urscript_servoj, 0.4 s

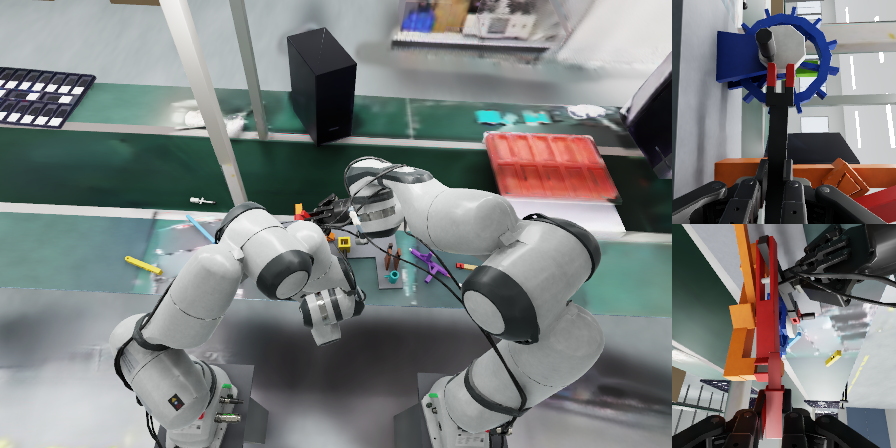R joints 27 7 10 -132 101 149 47, 463 85 258, 19 79 -58, -98 19 -6, 16. L joints -43 47 -11 -133 109 83 97, 473 132 79, 93 36 0, 3 -6 100, 16. Camera -132 6 1185, 53 0 -85, 4 -100 2
servoj([0.4646, 0.1242, 0.1797, -2.2971, 1.7585, 2.5955, 0.8195]) # right
rq_move(209) # right
servoj([-0.7467, 0.8189, -0.1973, -2.3133, 1.9084, 1.4517, 1.6893]) # left
rq_move(210) # left

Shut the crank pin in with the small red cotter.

rq_move(255) # right
servoj([-0.7218, 0.7776, -0.2007, -2.3595, 1.9459, 1.5059, 1.6107]) # left
rq_move(255) # left
